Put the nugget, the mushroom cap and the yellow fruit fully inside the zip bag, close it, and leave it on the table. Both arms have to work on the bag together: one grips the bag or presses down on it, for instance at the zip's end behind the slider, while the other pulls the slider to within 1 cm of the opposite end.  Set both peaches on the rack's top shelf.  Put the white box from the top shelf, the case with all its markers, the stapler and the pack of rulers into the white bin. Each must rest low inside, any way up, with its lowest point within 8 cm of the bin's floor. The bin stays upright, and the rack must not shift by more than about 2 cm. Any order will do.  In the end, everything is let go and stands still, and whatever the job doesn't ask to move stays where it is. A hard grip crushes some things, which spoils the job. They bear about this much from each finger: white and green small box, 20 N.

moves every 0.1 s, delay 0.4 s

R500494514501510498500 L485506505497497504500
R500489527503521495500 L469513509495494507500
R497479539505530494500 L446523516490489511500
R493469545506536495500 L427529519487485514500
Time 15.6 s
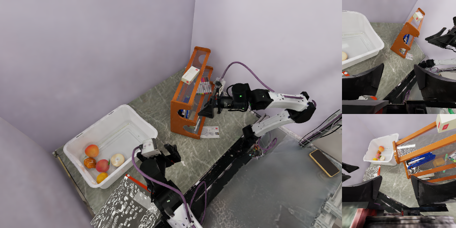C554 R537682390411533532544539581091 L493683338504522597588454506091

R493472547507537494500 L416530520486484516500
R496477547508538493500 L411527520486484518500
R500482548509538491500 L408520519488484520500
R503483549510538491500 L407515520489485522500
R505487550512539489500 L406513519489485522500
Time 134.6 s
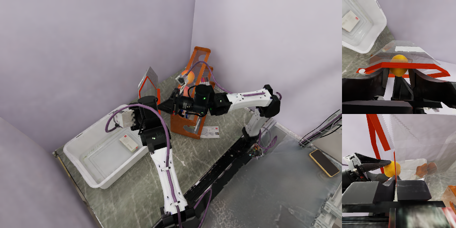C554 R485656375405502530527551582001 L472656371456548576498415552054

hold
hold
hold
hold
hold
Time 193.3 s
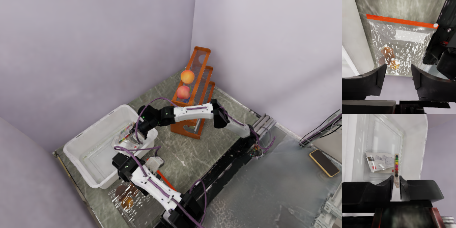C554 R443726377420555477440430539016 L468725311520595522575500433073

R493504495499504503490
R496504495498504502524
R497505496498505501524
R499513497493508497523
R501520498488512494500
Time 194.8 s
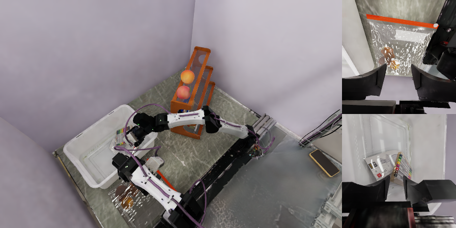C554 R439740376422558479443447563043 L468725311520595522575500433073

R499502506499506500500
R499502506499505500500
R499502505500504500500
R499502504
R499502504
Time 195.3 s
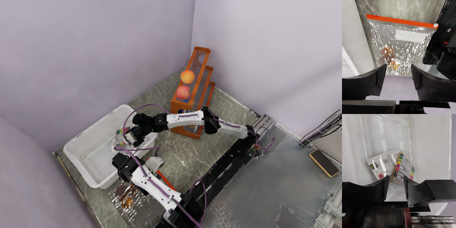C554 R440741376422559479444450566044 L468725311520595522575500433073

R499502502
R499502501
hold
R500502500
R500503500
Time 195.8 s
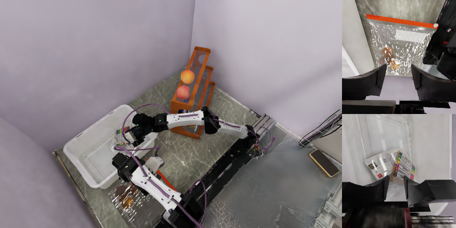C554 R440741377422559481447451569044 L468725311520595522575500433073

R501503500
hold
hold
hold
hold
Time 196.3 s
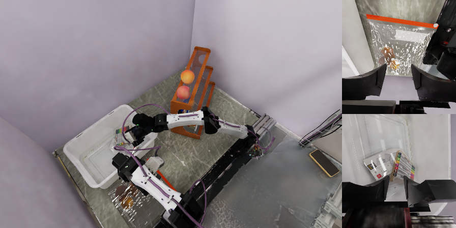C554 R439741377421559482447450569044 L468725311520595522575500433073

hold
R507489501
R515480502
R522468504500499498500
R523440504500499500500
R519419503
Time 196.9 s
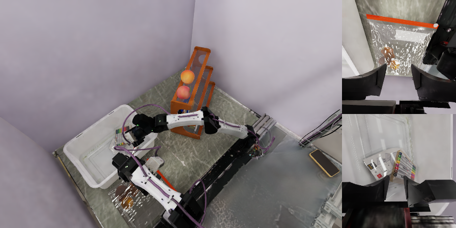C554 R439742377422559482447451569044 L468725311520595522575500433073

R519414501
R521419499502499500500
R525425497504498500500
R543437496508497495500
R558449495511496491500
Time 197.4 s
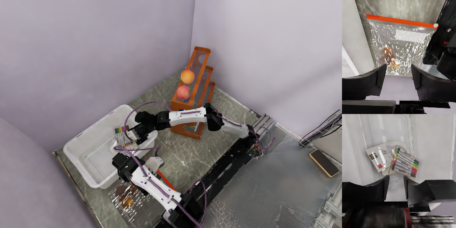C554 R445736380424563483445452569044 L468725311520595522575500433073

R574453493514495491495
R584454494515495492495
R590460490517494494493
R588462488517493498500
R590470488517493499495
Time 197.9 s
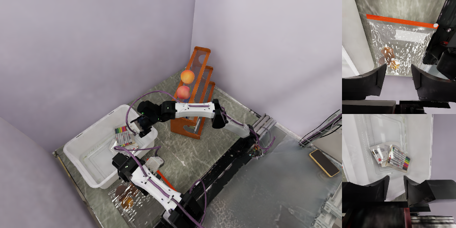C554 R456719382428568487442450564043 L468725311520595522575500433073

R591475489518494500500
R590475492518495501495
R590475493518495501500
R586477499517495501495
R583482506517496499500
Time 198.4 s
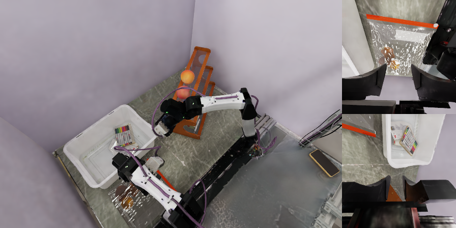C554 R492711380435576496433445550035 L468725311520595522575500433073

R570491513516495498500
R558498518516495496500
R539505524514493496500
R525510527514492496500
R509513535512492497500
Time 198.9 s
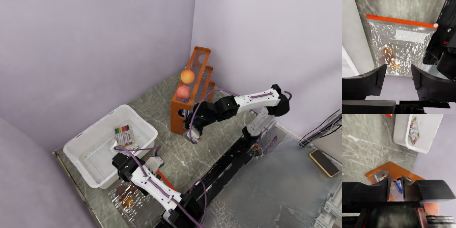C554 R522702379431572505433434535030 L468725311520595522575500433073

R497514540511492499500
R489512540508492501500
R485511536507491502500
R488510526504492501500
R490511519502494499500
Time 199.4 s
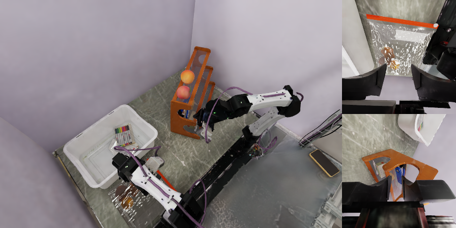C554 R531705392433573515430432521030 L468725311520595522575500433073

R494509506500494499500
R497506499499495499500
R499504494499495499500
R500503493499496499500
R501504494498497499500
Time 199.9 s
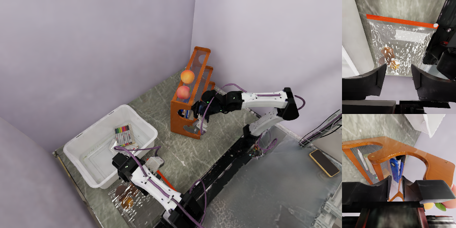C554 R528709406432571518430430515030 L468725311520595522575500433073

R501504494498497498500
R502504494498498498500
R502502496
R502502497
R502502498
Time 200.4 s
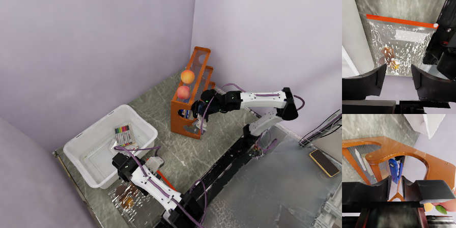C554 R527709406431571516430429513030 L468725311520595522575500433073

R502502498
hold
hold
hold
hold
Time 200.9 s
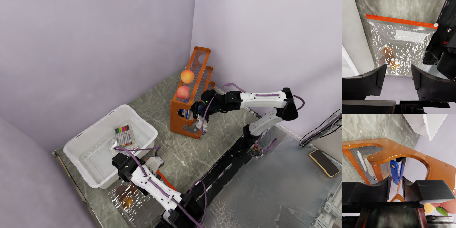C554 R528710405432572515429430513030 L468725311520595522575500433073

R500498501
hold
R499498501
R499498500
R499498500
hold
R499498501
R499498501
R499498501
hold
R492502501500499502500
R486505502501498503500
R482509502501498503500
R481511502501498502500
R484514501
R488516501500498500500
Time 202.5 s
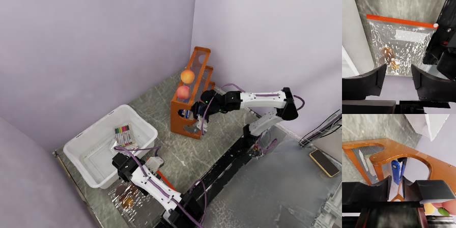C554 R527711405433573515429431514030 L468725311520595522575500433073

R492512500
R496509499
R499507499500498500485
R501507499500498500485
R502507498500498500475
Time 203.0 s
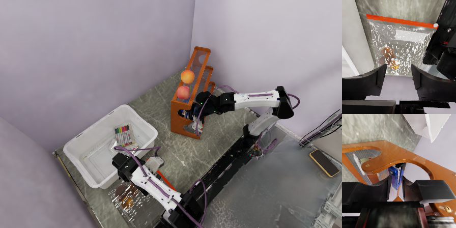C554 R522715406432572515429431513030 L468725311520595522575500433073

R503506498500498500485
R503505498500498500490
R503506499500498500490
R511502496500498499490
R519498494500498497490
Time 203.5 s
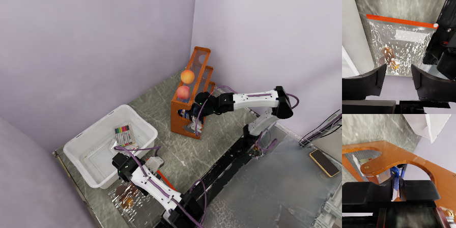C554 R522715406432572515429430513011 L468725311520595522575500433073

R526495492500498497490
R532491490500499497490
R538490489
R541488487
R535488488502499502491
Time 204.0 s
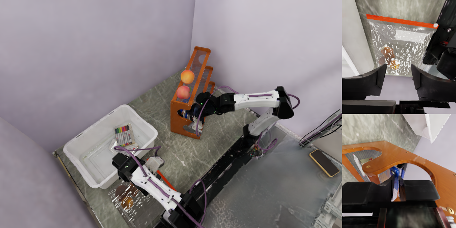C554 R524715405433573514429431513011 L468725311520595522575500433073

R527488491503500503491
R515492497503501503491
R507496501503501502491
R503498503503501501491
R502496504503501502491
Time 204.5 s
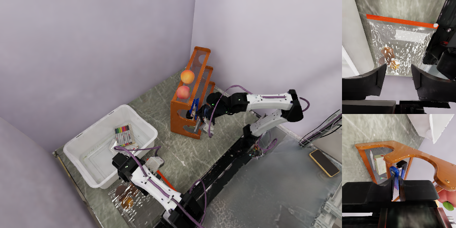C554 R537711400433573511428432513010 L468725311520595522575500433073

R501495504504501502491
R500495504504501503491
R500495504503501503491
R499494503503501503491
R497493502502500503491
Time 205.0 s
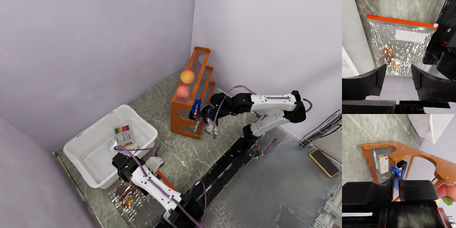C554 R539712399434574511427433514010 L468725311520595522575500433073

R496494501
R497496500
R497497500
R498498499
R499499499
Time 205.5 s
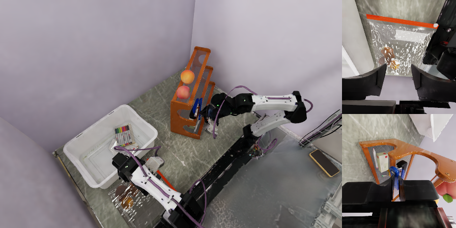C554 R540711400433573513428432513010 L468725311520595522575500433073

hold
hold
hold
hold
R504495488493501498491
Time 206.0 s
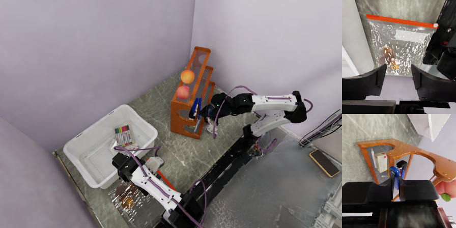C554 R539710400432572513429431512010 L468725311520595522575500433073

R508491476485503496491
R508483465480503496491
R507476460476504496491
R507478458474504495491
R510482457473503493491
R509481452470502491491
R507477446468501490491
R496474446469499491491
R488474448471498493491
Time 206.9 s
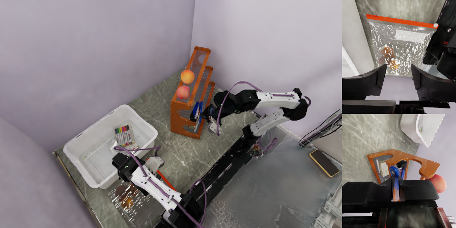C554 R539700387431572499430434527010 L468725311520595522575500433073

R475479456475496495491
R466483461478495498491
R450487469481493502491
R436487475484491507491
R421489485489491512491
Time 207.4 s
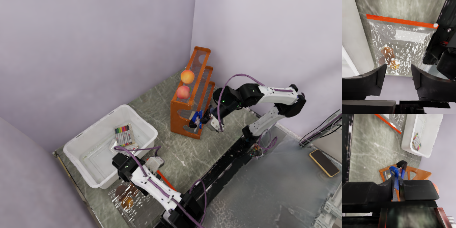C554 R534688371433571477428446543010 L468725311520595522575500433073

R412489493493492516491
R408493502498494519491
R407494506501494521491
R409496508504496521491
R410496510506498521491
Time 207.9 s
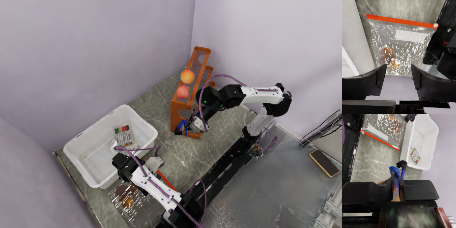C554 R511689364433565463426449544010 L468725311520595522575500433073

R413495511508501520491
R415495513510505519491
R420499516511510517491
R425504516511512515491
R434511518510514512491
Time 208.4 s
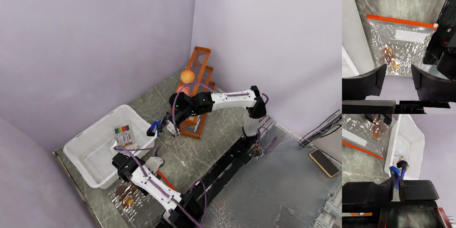C554 R479696365425556465434435538010 L468725311520595522575500433073

R442516516509514510491
R454516515508512509491
R462514516506511508491
R469511518506510508491
R472507520505510508491
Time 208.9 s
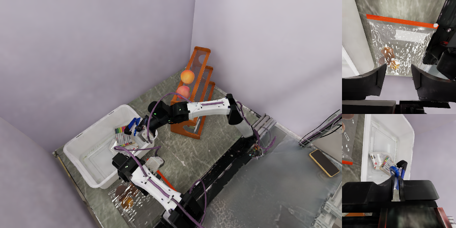C554 R452705372415550483448423536010 L468725311520595522575500433073

R474508520505509509491
R475510520504509508491
R476518518503507508491
R476523516502504507491
R480526514501502506491
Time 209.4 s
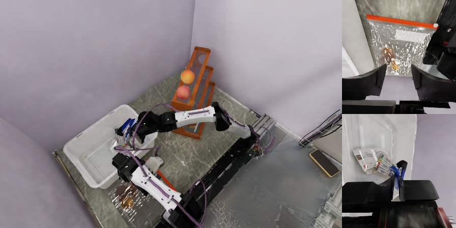C554 R441717376413549497454419535010 L468725311520595522575500433073

R482525512500501505491
R486518513500501505491
R488512515499502505491
R490501515499502505491
R492497513499501505491
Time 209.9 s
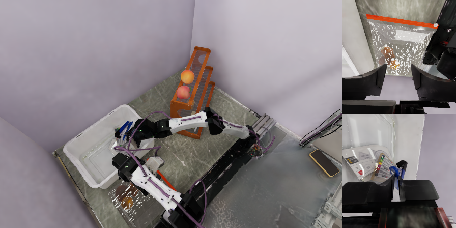C554 R435733378412548502455417534010 L468725311520595522575500433073

R494497511499501503491
R494496509499501503491
R495497509499501503491
R495497509499501503491
R496497508
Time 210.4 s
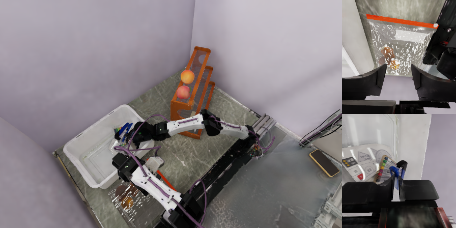C554 R434736380411546502457416534010 L468725311520595522575500433073

R497496506
R498496503
R498496499
R499497496
R499499496
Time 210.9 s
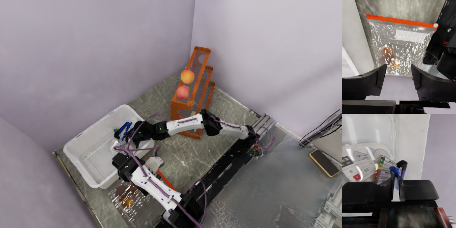C554 R433736382411545504459416535010 L468725311520595522575500433073

R500500496
R500500497
R500500497
R500500497
R500500498
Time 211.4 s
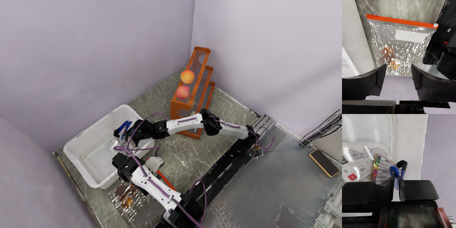C554 R432735383410544503460415535010 L468725311520595522575500433073

R500499498
R500500498
R500502499
R499505500
R499505500500500500523
R499505500500500500523
R499505500500500499521
R502511500500500497500
R505518500500500494500
R506523500500500493500
R506523500500500493500
R506523501500500493500
R505520500500500494500
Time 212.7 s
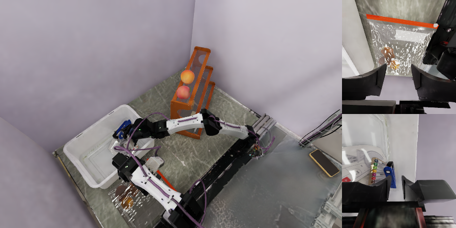C554 R430730383408538503465413535032 L468725311520595522575500433073

R504514500500500496500
R503508500
R502503500
R500498501
R499494500
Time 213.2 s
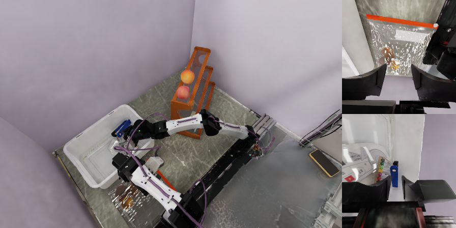C554 R431735383410543503461415535032 L468725311520595522575500433073

R498492500
R498492499
R498492499
R498492500
R498492500
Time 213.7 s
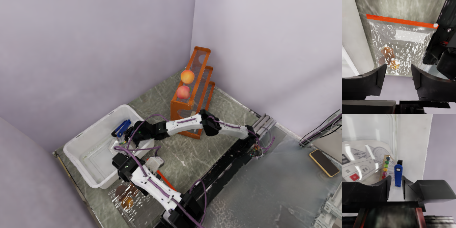C554 R432738383411545503459416535032 L468725311520595522575500433073

R498492500
R498493499
R499493500
R499493500
R499493500
R499493499
R499494500
R499494500
R499495500
R499495499
R500495500
R499495500
R505486500
R511476499500500500500
R517464499
R521452499
R527444499
R532446500500501500500
R539460499500501499500
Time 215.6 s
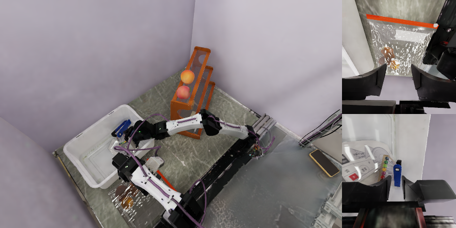C554 R433735383410544503460415535032 L468725311520595522575500433073

R542472499
R536488498
R527495496
R516504496
R510512497500500497500
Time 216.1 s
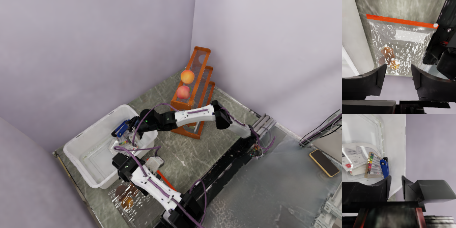C554 R444710383408539503465413535032 L468725311520595522575500433073

R506514498500501497500
R506514499500501497500
R505510498
R505509499
R505508499
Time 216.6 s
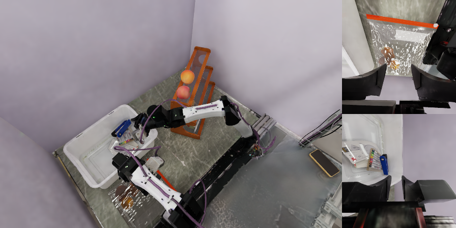C554 R449706383408539503464413535032 L468725311520595522575500433073

R503503499
R502499500
R501496501
R501497502
R500499502
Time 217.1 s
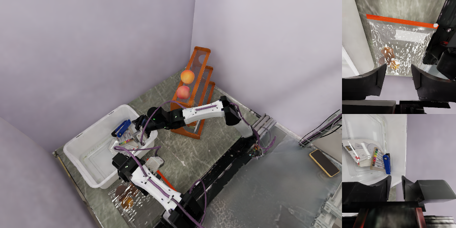C554 R450710382409541502462414535032 L468725311520595522575500433073

R500501501
R500503501
R500503501
R500503501
R500503500
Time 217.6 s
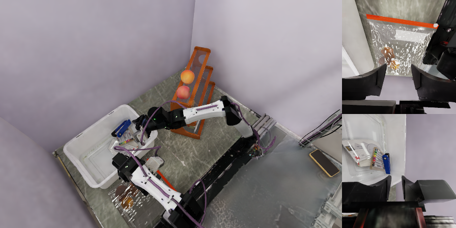C554 R450708382409540503463414535032 L468725311520595522575500433073

R500503500
R500503500
R500503500
R499502500
hold
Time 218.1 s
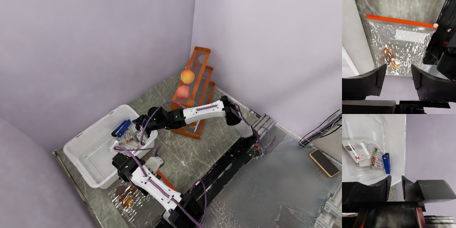C554 R450708382409540503463414535032 L468725311520595522575500433073

hold
hold
hold
hold
hold
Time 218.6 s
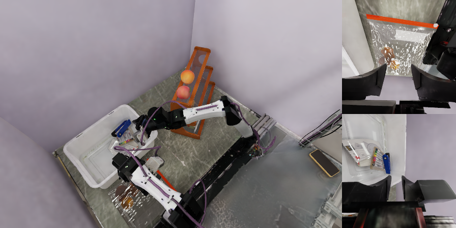C554 R451708382409541503463414535032 L468725311520595522575500433073

hold
hold
hold
hold
hold
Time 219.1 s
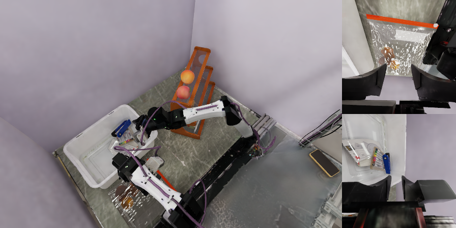C554 R451708382409541503463414535032 L468725311520595522575500433073

done
